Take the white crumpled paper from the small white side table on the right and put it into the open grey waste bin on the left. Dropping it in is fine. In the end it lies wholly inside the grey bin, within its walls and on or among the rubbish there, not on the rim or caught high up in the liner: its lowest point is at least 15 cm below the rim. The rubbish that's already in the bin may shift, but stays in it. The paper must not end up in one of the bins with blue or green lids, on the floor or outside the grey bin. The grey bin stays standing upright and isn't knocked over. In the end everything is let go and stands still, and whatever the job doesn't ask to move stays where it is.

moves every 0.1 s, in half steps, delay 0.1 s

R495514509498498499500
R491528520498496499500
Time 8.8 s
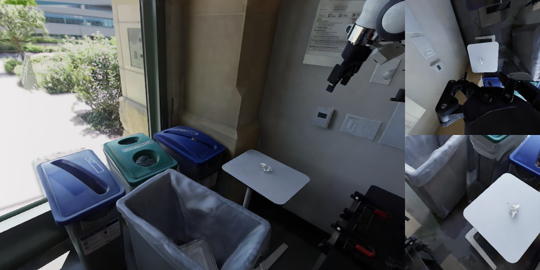C526 R629538437505595532417521449088e674453310

R480558539496490501500
R470582559494486500500
R464612578492480499500
R456630593490478499500
R450640603488476498500
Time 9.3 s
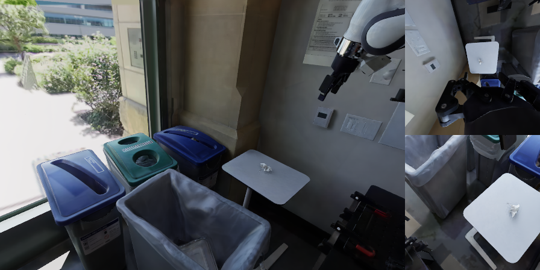C526 R626550443503595530420520443088e669452321

R448644609488476498500
R450646612488476498500
R450646612488476498500
R453648608489476496500
R453648608491474497500
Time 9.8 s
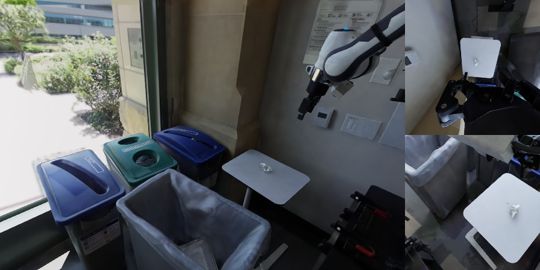C526 R618577458500598522429515432088e654455349

R454650605491474497500
R453652602492474499500
R456656599491476501500
R459658596491476501500
R463662591491476501500
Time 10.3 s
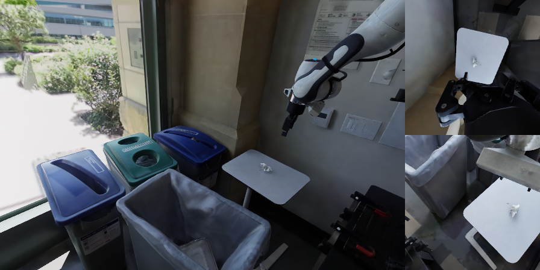C526 R611604472500599515440512421088e641470374

R463664587491476501500
R466654577492478504500
R470644568492478504500
R476620555494482504500
R482598545495486502500
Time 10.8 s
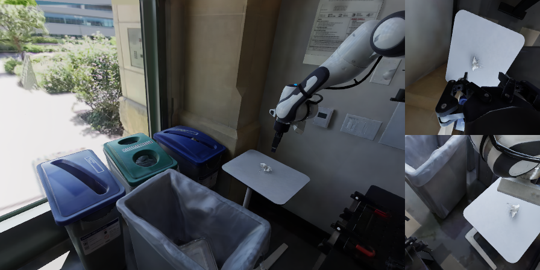C526 R606633482500600508451507413088e636492392

R485566535497492503500
R489542526499494504500
R491518520
R493504514
R495496513
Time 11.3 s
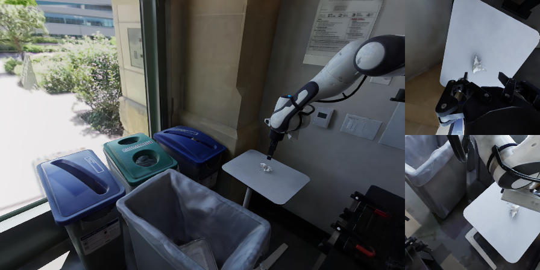C526 R605645486499600507454506411088e635504398

R497494509
R497494508
R499496504
R499498504
hold
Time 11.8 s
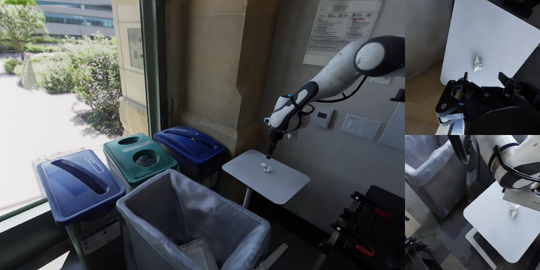C526 R604645487498600508455506411088e635504399

hold
hold
hold
hold
hold
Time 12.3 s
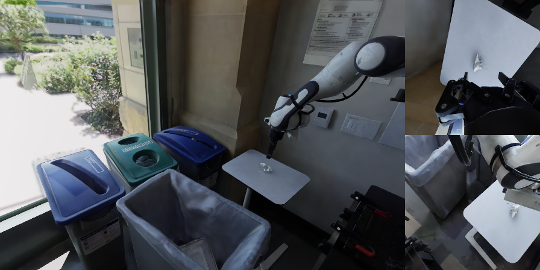C526 R604645487497600507456505411088e636505399

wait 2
R501528503
R504558508
R503586510
R502598513
R498594516
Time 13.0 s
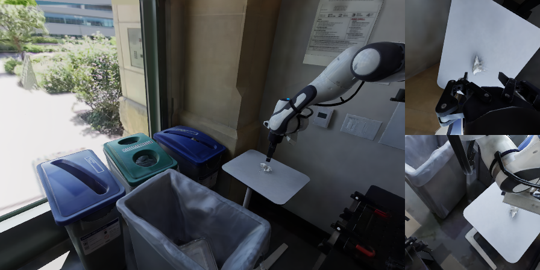C526 R605652486498600505456503410088e635509400

R496574522
R496558524506500502500
R494544523506500502500
R495536521506500502500
R495530520506500502500
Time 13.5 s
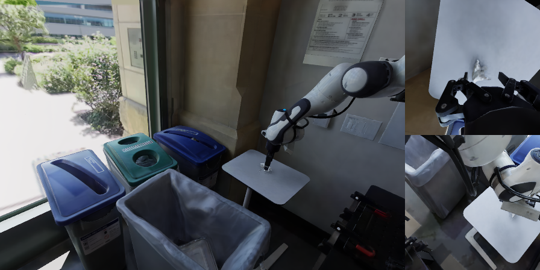C526 R605665487498600504455503411088e635521403

R497526516506500502500
R497520514
R498518512
R498518512
R498516512
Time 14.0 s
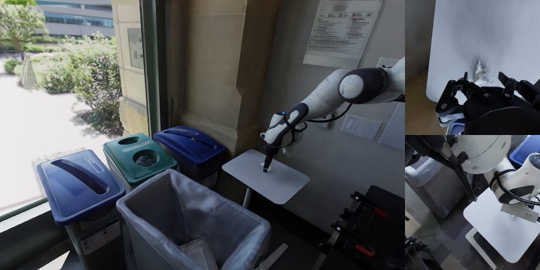C526 R605669488498600504455503411088e635526403

R498514512
R497512509
R497508509506500502460
R497504509506500502460
R497502509506500502460
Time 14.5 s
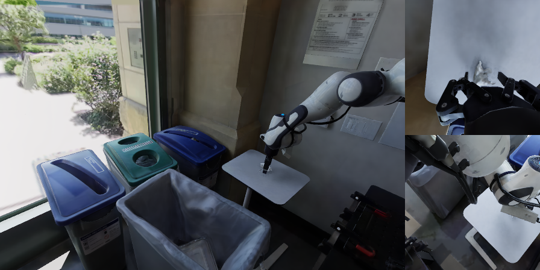C526 R605671488498600504455503411081e635528403

R497502508506500502460
R497502508504500501460
R498502506504500501460
R499502504502500501460
R501500503503500499460
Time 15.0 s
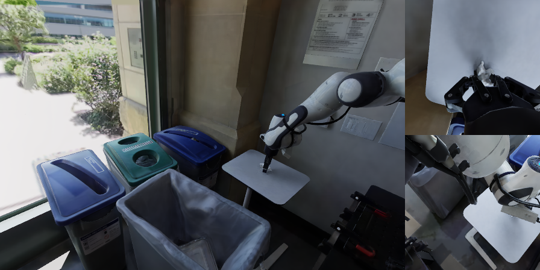C526 R604671489498600506455504411037e635528403

R500502500501500498466
R501502498501500498468
R501502498501500498468
R501502498501500498468
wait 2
R501502498
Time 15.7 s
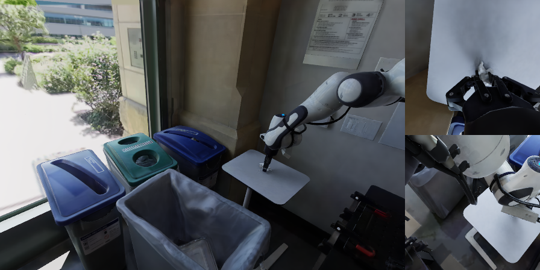C526 R604671490498600506456505411031e635528403

R501502496
R501502496
hold
R501502496
R501502496
R501502496
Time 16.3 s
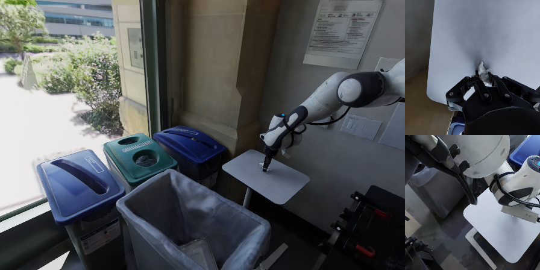C526 R604671490498600507455505411031e635528403

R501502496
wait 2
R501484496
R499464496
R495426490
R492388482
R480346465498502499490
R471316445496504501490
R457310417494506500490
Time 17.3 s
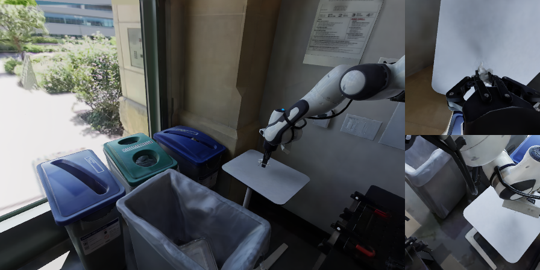C526 R601661491497600509455507411031e633520402

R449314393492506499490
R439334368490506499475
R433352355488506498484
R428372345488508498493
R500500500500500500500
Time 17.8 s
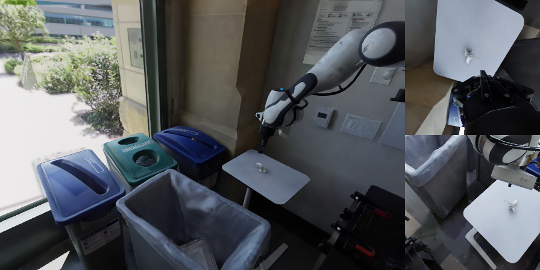C526 R585634477495600509452506412001e630497393

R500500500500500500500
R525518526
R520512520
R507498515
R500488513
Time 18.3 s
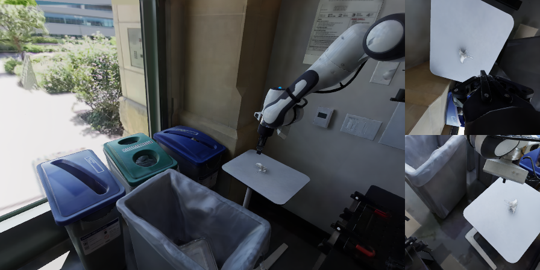C526 R583634473496600508451505413000e628493390

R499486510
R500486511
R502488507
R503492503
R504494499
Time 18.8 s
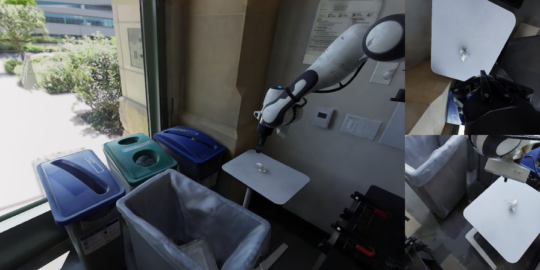C526 R583633475495599509451506413000e628494390

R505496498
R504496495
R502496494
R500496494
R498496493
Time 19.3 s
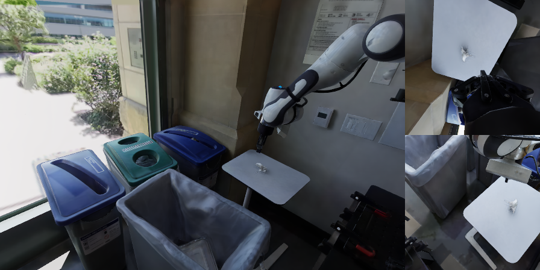C526 R583633475495599509452506412000e628494390

R498496495
R499496496
hold
hold
hold
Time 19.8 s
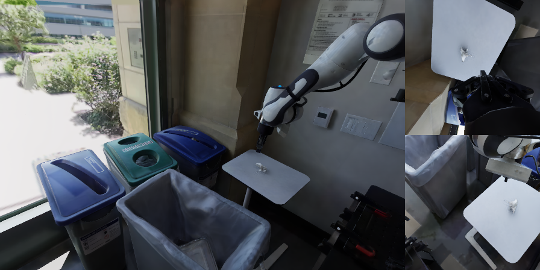C526 R583632475495600509452505412000e629493390

hold
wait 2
R513504507500494500540
R524506517501488498540
R545514535499476497540
R562522554499466496540
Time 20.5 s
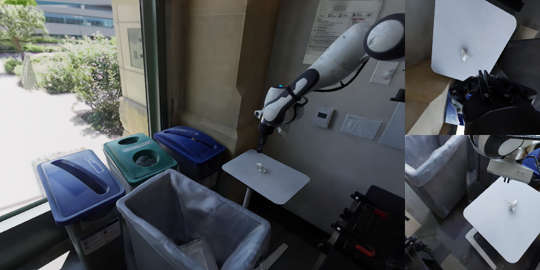C526 R585632476495600508455505411015e630494391

R569534567500458494540
R570546578502456494540
R552560569502460494540
R532568558501464496540
R510564544501474496534
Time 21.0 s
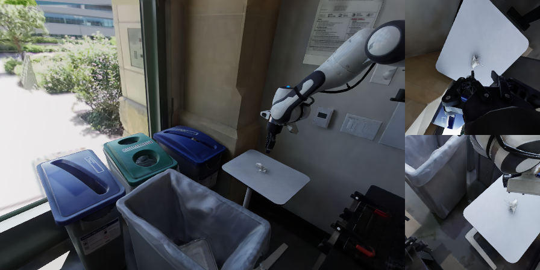C526 R599635484497600506478506403058e637497396

R495556532501482498526
R489540526503490499517
R488528521503494499509
R491520518
R494516517
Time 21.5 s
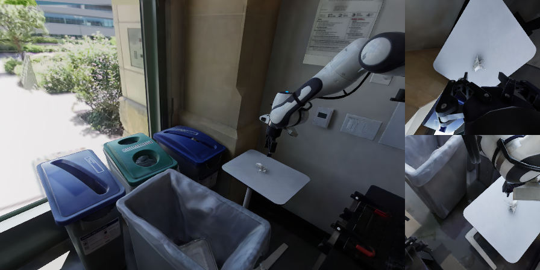C526 R600641487497600506486505401088e639503399

R495516515
R495516513
R496516511
R497514509
R498508506
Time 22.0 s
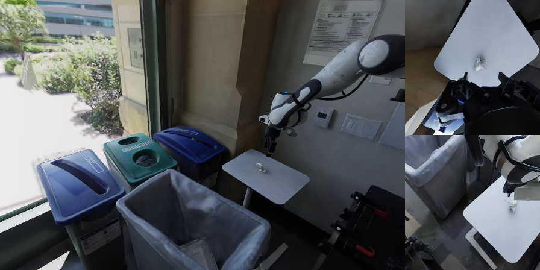C526 R600642489497600506487506401088e638505400

R497502503
hold
R498496499
R501496498
R501496496
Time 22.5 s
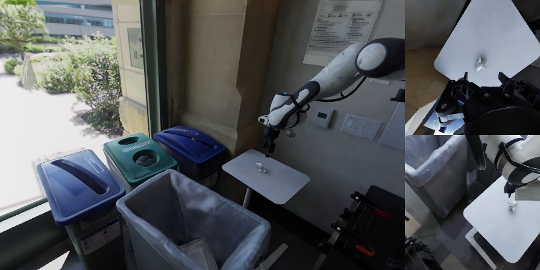C526 R599644490497600507488506401088e638507400

R501498496
R501498496
R503498497
R503498497
R503498497
R503498497
R503498497
R503498497
R503498497
R503498497
R503498497
R500526494
R499556491
R496556492
R493578502
R489588513
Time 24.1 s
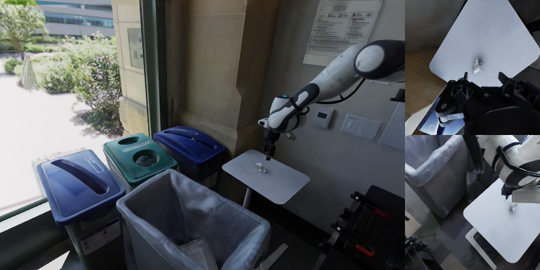C526 R600648486498600504488504401088e638509401

R488594523506502502500
R485588529508502503500
R487580531508500503500
R486568533509500503500
R486556533509500503500
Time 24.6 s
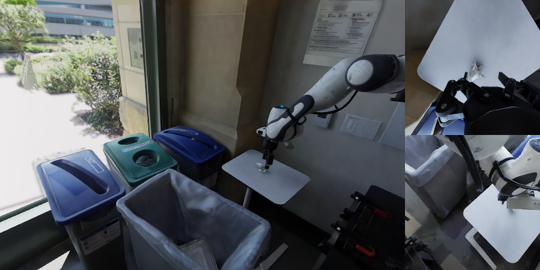C526 R600660485499600503488503401088e636518403

R487548531508500503500
R487542529508500503500
R488536528508500503500
R489534526508500503500
R489534524508500503500
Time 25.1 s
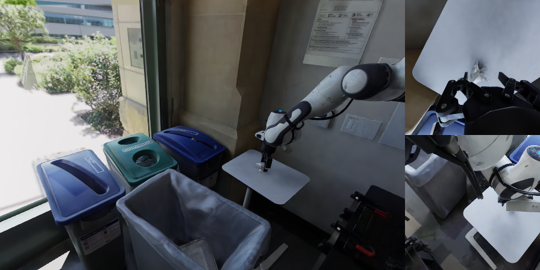C526 R600666486499600504488504401088e636524404

R492534523508500503500
R492532523508500503500
R492528523508500503500
R490524522508500503460
R490520522508500503460
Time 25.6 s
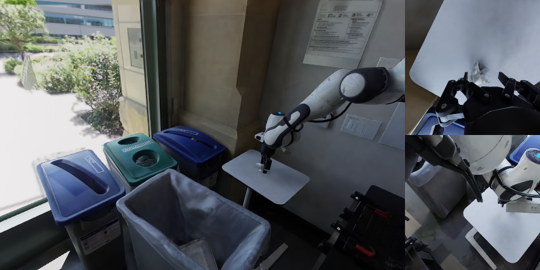C526 R600669487499600504487504401087e636526404

R491518520508500503460
R493518521506500502460
R493518521506500502460
R494516517506500502460
R496514511504500501460
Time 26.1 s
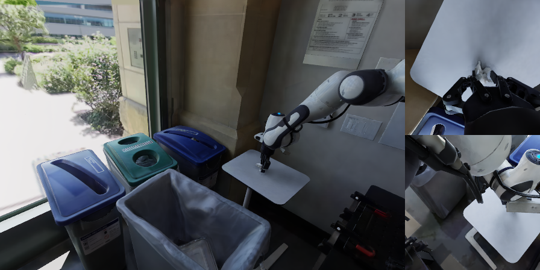C526 R599670488498600505488505401044e636528404

R498508506502500501460
R499504502500502500468
R500502500500502500469
R501502498500500500469
R501502496500500500469
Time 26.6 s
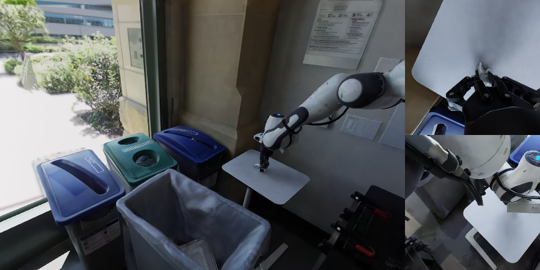C526 R598671490498600507487507401031e636530404

R501502496
R501502496
R501502496
R501502496
R501502496
R501502496
R501502496
R501502496
R501502496
R501502496
R501502496
R501502496
R501486496
R499472496
R498442493
R496412488
R491380478
R486356467
R484360456
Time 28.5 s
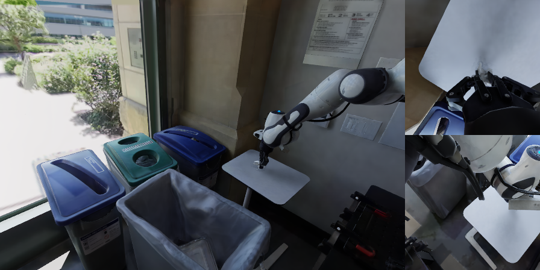C526 R597664491497600509487509401030e635525403

R485372446494500500490
R494408445492500499490
R505440451492500499490
R511462457492500499490
R510472465492500499490
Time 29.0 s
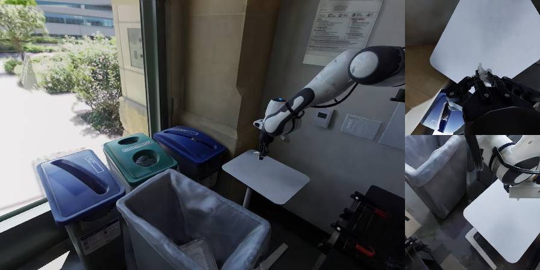C526 R593649489497599510487509401029e635511401

R508474473494500500490
R506472477
R505472480
R503476484
R504484489
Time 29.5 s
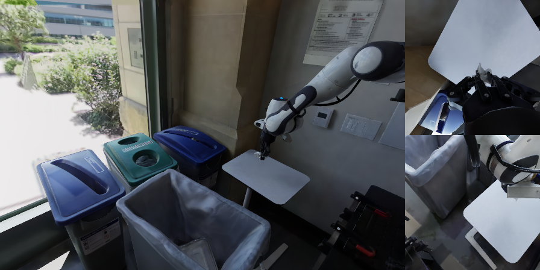C526 R594647486497600508487508401028e635508400

R502494494
hold
R499508502
R497508503
R496506505
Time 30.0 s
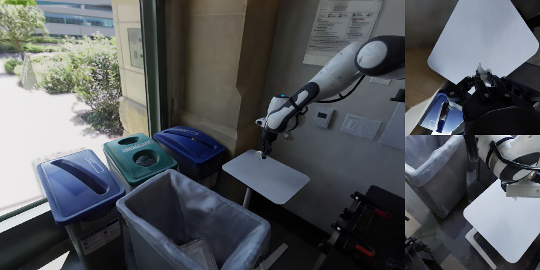C526 R595645484497600507487506401028e636505399

R497506508
R497506508
R497506508
R497506508
R497506508
R497506508
R497504508
R498502506
R499500504
hold
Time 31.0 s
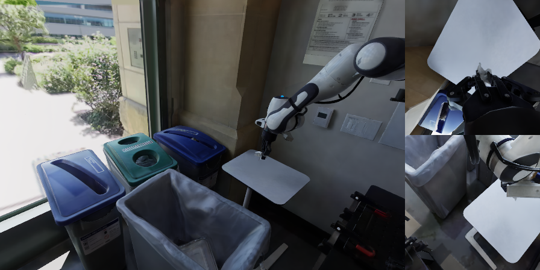C526 R594646485497600507487506401027e636506400

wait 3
R494484492
R487470483498502499490
R470440464498506499490
R458414445498510499490
R440390413496516499490
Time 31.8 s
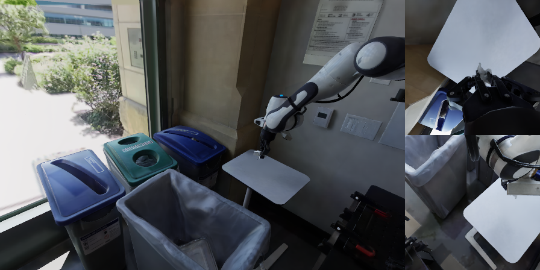C526 R591644484496600507487507401027e635505398

R429378383496520499490
R422382362494522498490
R422390349494524500490
R425406342494524500490
R425420340494526500490
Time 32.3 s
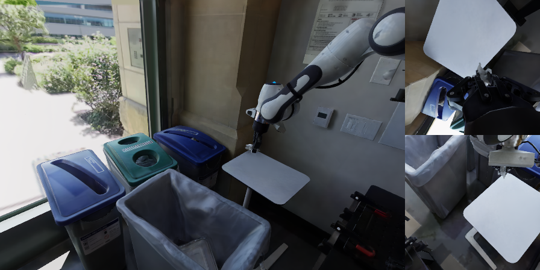C526 R573627468496600507480506402027e629490388

R425434340494526500490
R423444341494526500490
R422456345496526501490
R421462347496526501490
R420472348496526501490
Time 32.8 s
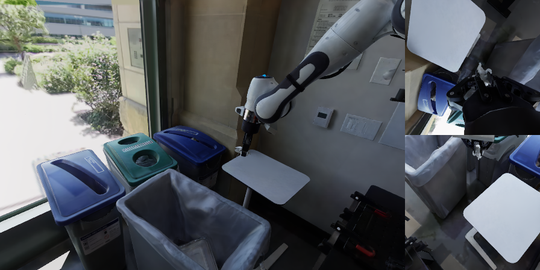C526 R554618442496600505470504405028e622480375

R419476352496526501490
R418484354496526501490
R418490356496526501490
R417498358496528501490
R416506360496528501490
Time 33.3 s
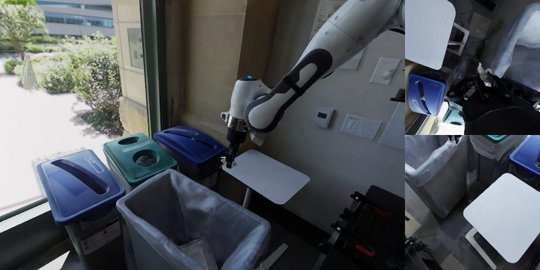C526 R534616415495600504460502408028e614478365

R414516365496526501490
R410526370496526501490
R404536377496526501490
R401544380496526501490
R405550390497526501490
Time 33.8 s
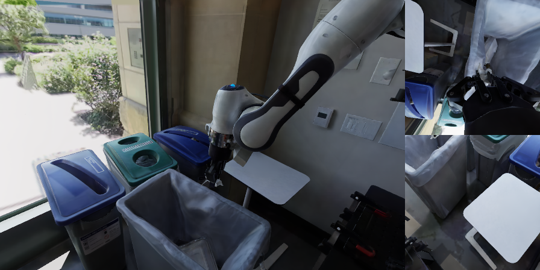C526 R516619389494600502451499413028e605481355

R412550403498524499490
R427546425498522499490
R440540442498518499490
R457530466498514499490
R471522481499512497490
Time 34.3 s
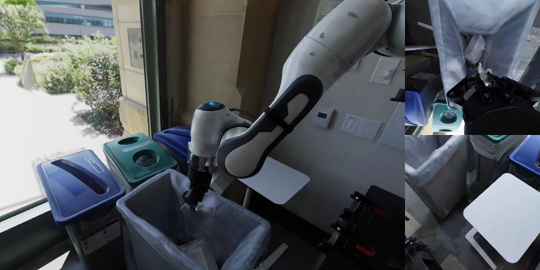C526 R501627370493600502444497417028e596489349

R485512495501510498490
R494504500501510498490
R499500502501510498490
R502500501501510498490
R503500499499510497490
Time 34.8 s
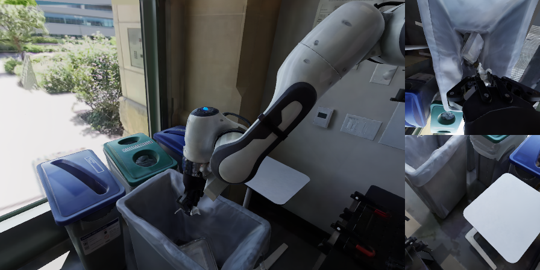C526 R498629368493600502443497418027e593493348

R503500499499508497490
R503500499499506497490
hold
hold
hold
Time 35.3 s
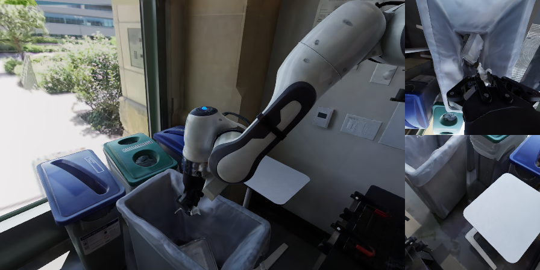C526 R498629368494600502441498420027e593493347

R500500500500500500540
R500500500500500500540
R500500500500500500540
R500500500500500500540
R500500500500500500540
